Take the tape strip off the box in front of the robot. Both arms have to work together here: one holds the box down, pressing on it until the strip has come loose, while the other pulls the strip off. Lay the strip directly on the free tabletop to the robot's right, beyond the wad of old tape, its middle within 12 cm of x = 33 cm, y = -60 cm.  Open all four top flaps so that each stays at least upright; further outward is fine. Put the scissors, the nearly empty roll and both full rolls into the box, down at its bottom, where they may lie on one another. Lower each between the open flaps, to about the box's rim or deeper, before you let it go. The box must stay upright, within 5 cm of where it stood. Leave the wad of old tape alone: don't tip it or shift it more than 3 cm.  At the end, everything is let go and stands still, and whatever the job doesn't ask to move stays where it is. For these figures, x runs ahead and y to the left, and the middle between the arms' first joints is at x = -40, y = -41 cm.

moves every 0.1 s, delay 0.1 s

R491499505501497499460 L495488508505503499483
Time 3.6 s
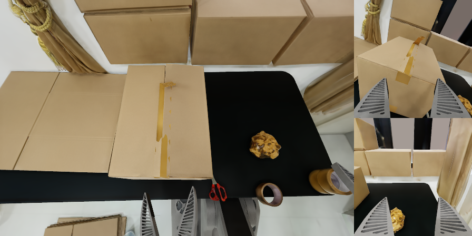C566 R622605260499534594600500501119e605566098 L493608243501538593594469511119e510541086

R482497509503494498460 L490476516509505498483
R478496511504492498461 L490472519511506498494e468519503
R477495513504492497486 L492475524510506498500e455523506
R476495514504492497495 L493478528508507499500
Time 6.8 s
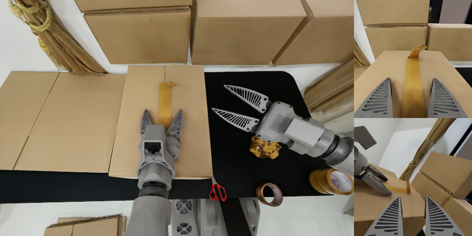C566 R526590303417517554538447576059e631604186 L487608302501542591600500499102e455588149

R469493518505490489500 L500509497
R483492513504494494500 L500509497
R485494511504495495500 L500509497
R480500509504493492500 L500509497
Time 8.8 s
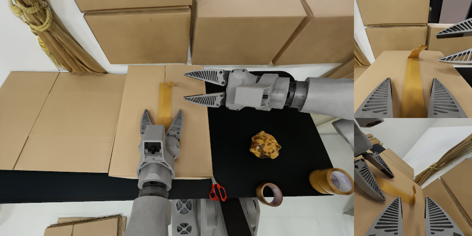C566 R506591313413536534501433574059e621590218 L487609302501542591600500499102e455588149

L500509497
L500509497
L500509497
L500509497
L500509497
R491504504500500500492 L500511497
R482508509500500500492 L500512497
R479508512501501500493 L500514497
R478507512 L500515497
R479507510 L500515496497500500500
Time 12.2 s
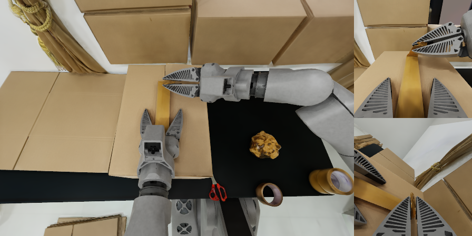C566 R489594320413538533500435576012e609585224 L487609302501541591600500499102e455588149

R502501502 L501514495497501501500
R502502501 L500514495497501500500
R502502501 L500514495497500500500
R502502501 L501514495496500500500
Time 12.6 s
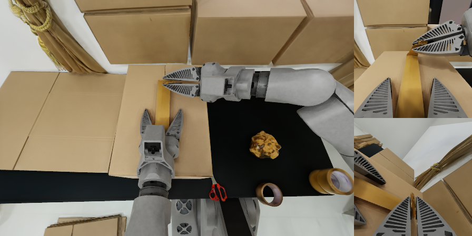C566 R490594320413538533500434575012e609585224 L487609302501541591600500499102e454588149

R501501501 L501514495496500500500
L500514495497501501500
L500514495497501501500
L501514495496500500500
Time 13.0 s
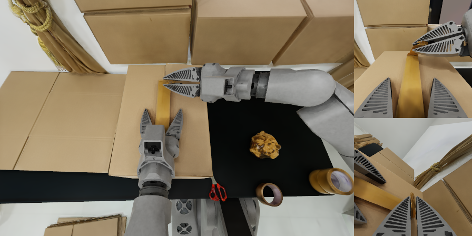C566 R490594320413538533500434575012e609585224 L487609302501541591600500499102e455588149

L501514495496500500500
L500514495497500500500
L500514495497500500500
L501514495497501501500
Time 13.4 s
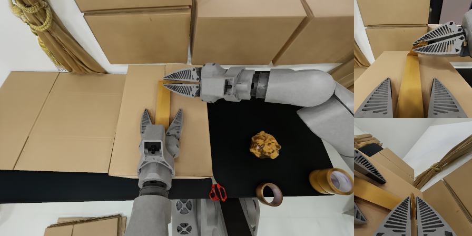C566 R490594320413538533500434575012e609585224 L487609302501541591600500499102e455588149

L501514495496501501500
L500514495496500500500
L501514495497500500500
L501514495497500500500
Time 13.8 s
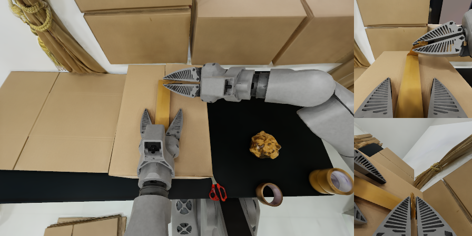C566 R490594320413538533500434575012e609585224 L487609303501541591600500499102e455588149

L501514495497500500500
L501514495496501500500
L501514495496501500500
L500515495497500501500
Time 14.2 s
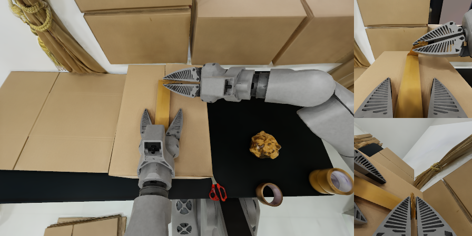C566 R490594320413538533500434575012e609585224 L487609302501541591600500499102e455588149

L500515495497500501500
L501514495496501500500
L501514495496501500500
L500514495496500500500
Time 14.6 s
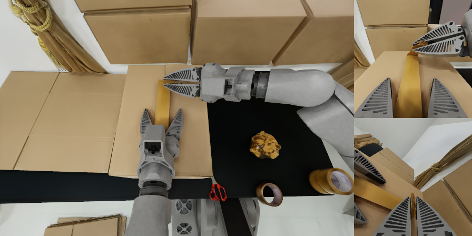C566 R490594320413538533500434575012e609585224 L487609302501541591600500499102e455588149

L500514495497500500500
L501514495497500501500
L501514495497500501500
L500514495496501500500
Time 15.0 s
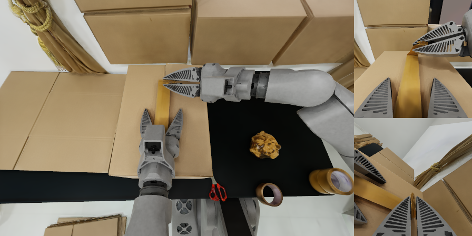C566 R490594320414538533500434575012e609585224 L487609303501541591600500499102e455588149

L500514495496501500500
L501515495497500500500
L501514495497500501500
L500514495496500500500
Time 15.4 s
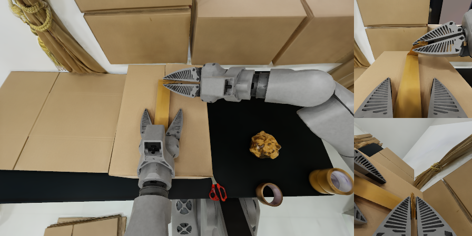C566 R490594320413538533500434575012e609585224 L487609303501541591600500499102e455588149

L500514495496501500500
L501514495497501501500
L501514495497500501500
L500514495497500500500
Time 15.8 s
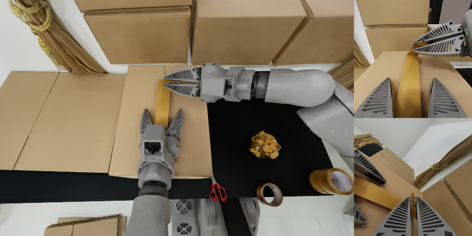C566 R490594320414538533500434575012e609585224 L487609302501541591600500499102e455588149

L500514495496500500500
L500514495496500500500
L501514495497501500500
L501514495497501500500
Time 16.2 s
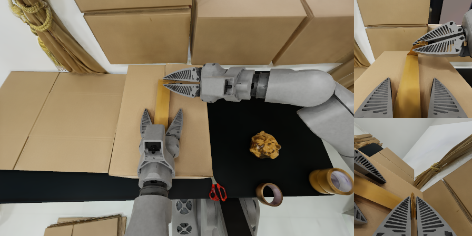C566 R490594320414538533500434575012e609585224 L487609303501541591600500499102e455588149

L500514495496500500500
L500514495496500500500
L501514495497501501500
L501514495497501501500
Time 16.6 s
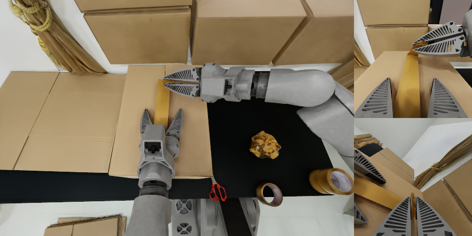C566 R490594320414538533500434575012e609585224 L487609303501541591600500499102e455588149

L500514495496500500500
L500514495496500500500
L501514495497500500500
L501514494497501500500
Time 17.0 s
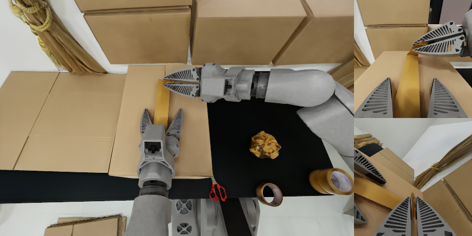C566 R490594320414538533500434575012e609585224 L487609303501541591600500499102e455588149

L500514495497501501500
L500515495496500501500
L500514495496500500500
L500514495496500500500
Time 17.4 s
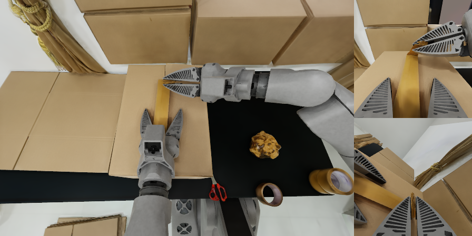C566 R490594320414538533500434575012e609585224 L487609303501541591600500499102e454588149

L501514495497500500500
L501514495497501500500
R500500499 L500514495497501501500
R500500497 L500514495496500501500
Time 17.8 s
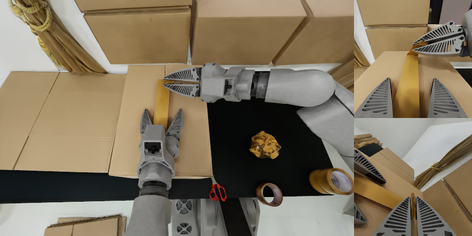C566 R490594320413538533500434575012e609585224 L487609302501541591600500499102e455588149

R500500495 L501514495496500500500
R500500495 L500514495497500500500
R500500497 L500501488499500500500
L500488481501501500500
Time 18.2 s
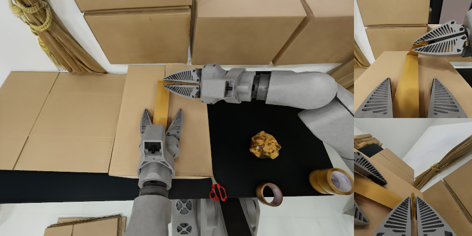C566 R490594319413537533500434575011e609586223 L487608301501541591600500499102e455587147

R500500499 L501477478503501500500
L503483486
R500499499 L497484486502502499500
R500498499 L488479481504503499500
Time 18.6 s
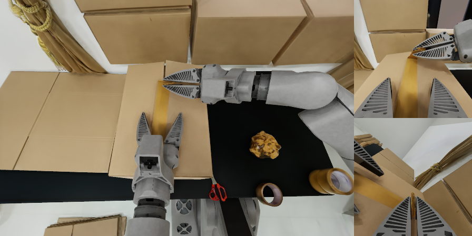C566 R490594319413538533500434575011e610586223 L485600295502537593600501498102e455583138

R500498499 L489479477504503499500
L485482477503503500500
R500498500 L482483478503504500500
R500498500 L481485477502505499500
